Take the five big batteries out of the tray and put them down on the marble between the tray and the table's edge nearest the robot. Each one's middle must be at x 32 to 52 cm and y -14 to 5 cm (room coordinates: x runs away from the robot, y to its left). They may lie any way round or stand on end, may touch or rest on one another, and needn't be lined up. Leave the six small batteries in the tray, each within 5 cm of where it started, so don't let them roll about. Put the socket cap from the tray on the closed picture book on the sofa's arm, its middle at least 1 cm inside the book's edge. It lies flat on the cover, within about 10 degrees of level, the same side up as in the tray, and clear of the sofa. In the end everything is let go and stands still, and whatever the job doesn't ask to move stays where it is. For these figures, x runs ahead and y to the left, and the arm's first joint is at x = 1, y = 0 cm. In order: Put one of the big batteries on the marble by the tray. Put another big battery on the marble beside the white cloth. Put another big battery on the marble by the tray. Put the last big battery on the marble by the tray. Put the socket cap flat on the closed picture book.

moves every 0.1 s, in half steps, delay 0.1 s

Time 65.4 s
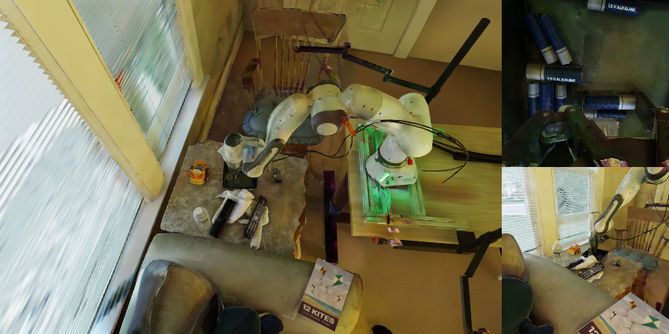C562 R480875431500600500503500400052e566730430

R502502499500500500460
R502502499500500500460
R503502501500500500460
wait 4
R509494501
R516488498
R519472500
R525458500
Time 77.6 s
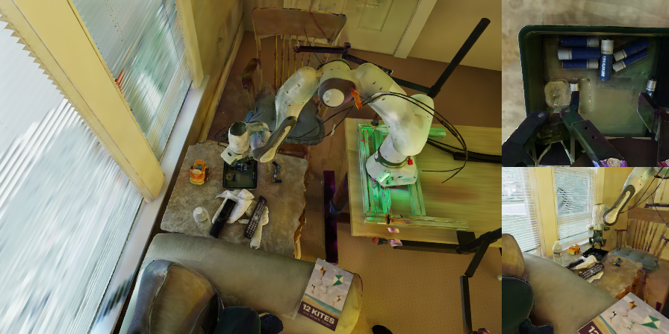C562 R486861437500600500600500497061e573718448

R503498497
R503498497
hold
hold
hold
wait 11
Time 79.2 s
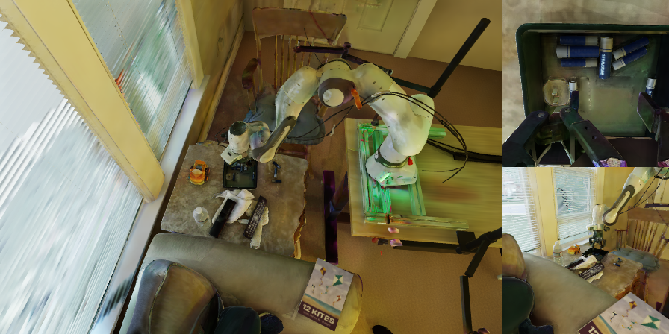C562 R486861436500600499600500497061e573718448

R496512501502500499465
R492528503502500499465
R497544503502502499469
R496560501500502500480
R496556501501504502490
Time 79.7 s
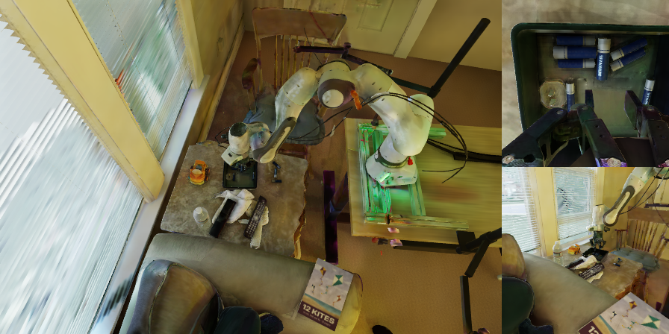C562 R487863436501600500600499498031e572719447

R492548501
R485534501499504504500
R482522502499504504500
R477516502500504506500
R477514502500504506500
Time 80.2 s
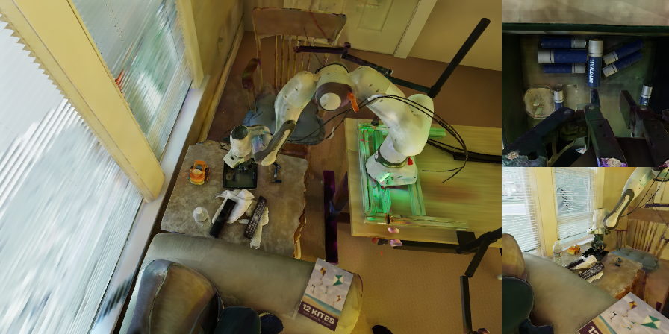C562 R490868436503600500600497497026e571722447

R479514501500504506500
R479514501499504504500
R484522502
R487528500
R492530501
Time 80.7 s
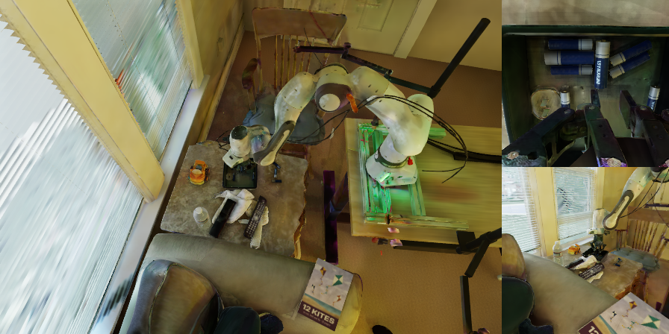C562 R488869436501600499600499496026e571724447

R494528500
R494522500
R494514500
R495508504
R496504508
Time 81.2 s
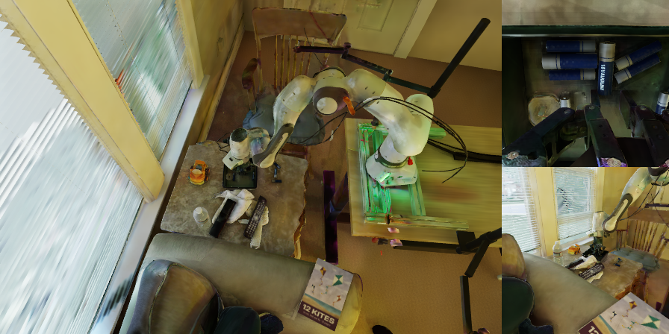C562 R487874436501600499600499496026e570727447

R498502511
R498502513
R498502511
R498502507
R499500504
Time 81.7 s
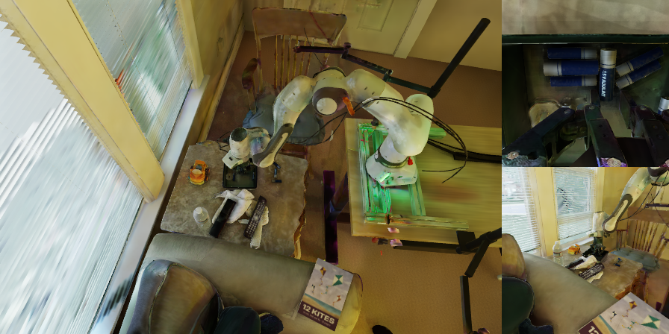C562 R487874438501600500600499495026e570728447

hold
R499500503501498502474
R499500503501498502474
R501500502501498502478
R501500504500498500486
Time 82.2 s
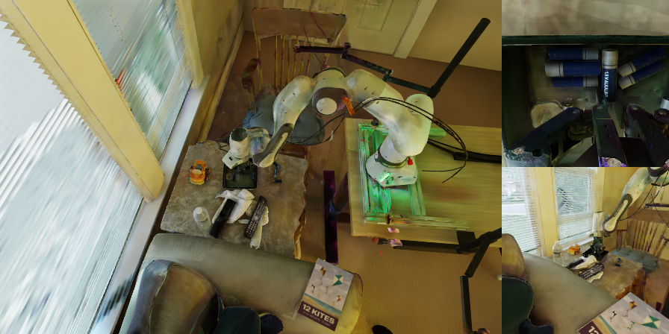C562 R487874438500600500600500495014e570728447

R503500503500500500486
R503500501500500500486
hold
hold
hold
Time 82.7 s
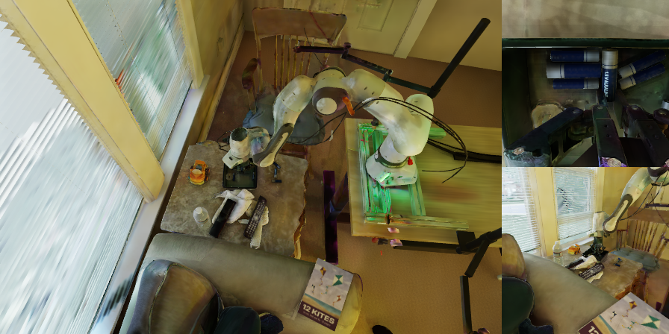C562 R487874438500600500600500496014e570728447

hold
R514492497
R522484497
R527482497
R530478496
R530470496
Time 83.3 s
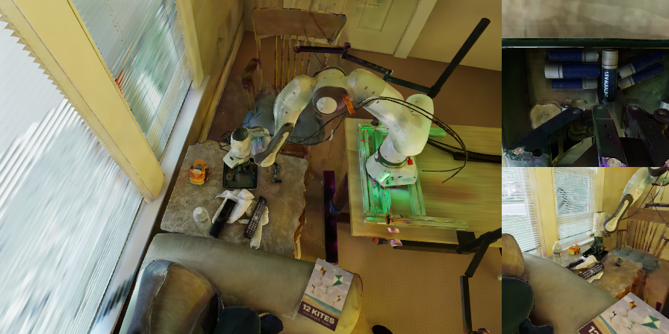C562 R487874438499600500600501496014e570727448

R526460495
R522434497
R518408498
R518380498
R521362499
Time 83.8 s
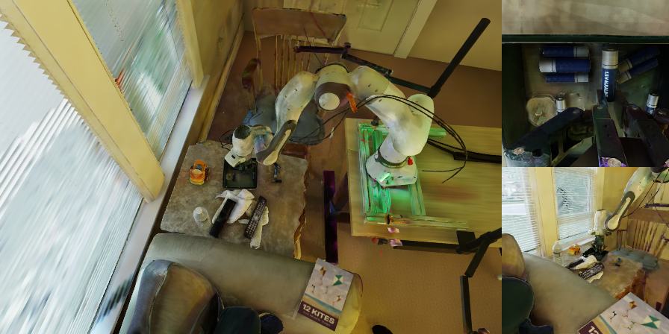C562 R489869438498600499600502496014e572722448

R527390499
R531422498502502493490
R532456495499502492490
R531478491499502492490
R525484493497502492490
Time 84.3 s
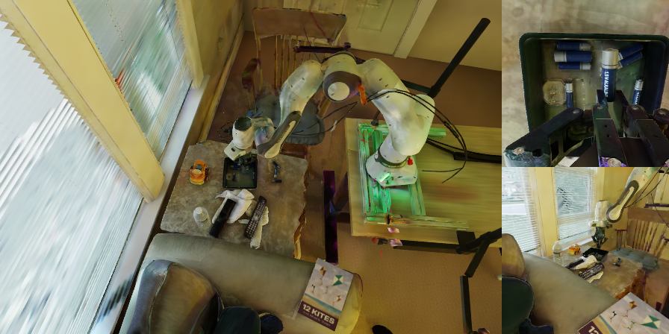C562 R489855439497600500600503497014e576711449

R521484493498502494490
R513480495
R510482499
R506486500
R503494501
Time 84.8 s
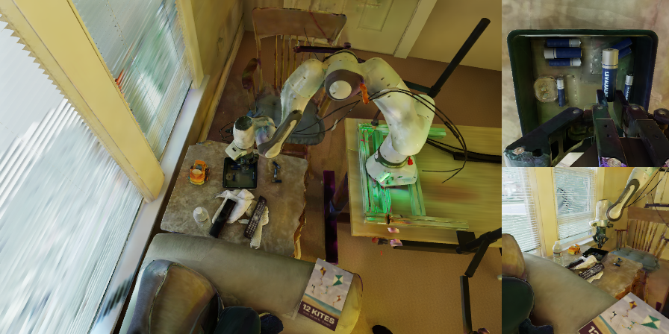C562 R491854438500600500600500495014e577710449

hold
R498504501
R498506501
R496506501
R496506499
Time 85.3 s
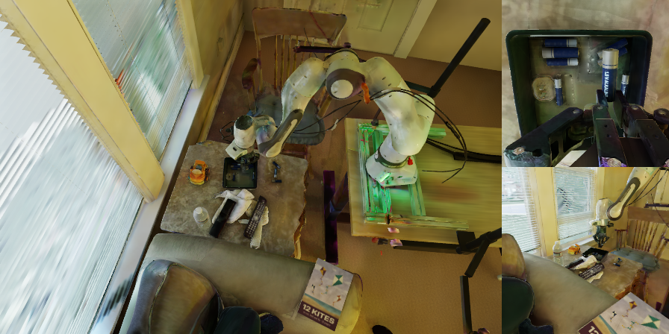C562 R492853438500600500600500496013e577708449

R496504499
R496504499
R496504499
R496504499
R496504499
R496504499
R496504499
R496504499
R494504500
R494502500
R494502500
